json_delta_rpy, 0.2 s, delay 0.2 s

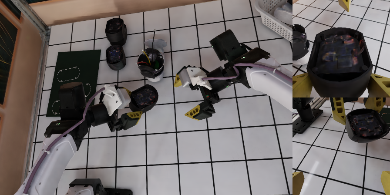R 280 49 143, -32 85 -42, 94 35 -1, 89. L 267 193 133, 46 -74 -49, -86 -51 -5, 58. Camera -10 -20 877, 36 22 -91, 8 -98 -20

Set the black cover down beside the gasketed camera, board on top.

{"left": {"position": {"x": -1.7, "y": -4.7, "z": 0.9}, "rotation": {"roll": 0.0, "pitch": 0.0, "yaw": -1.5}, "grip": 0.44}}
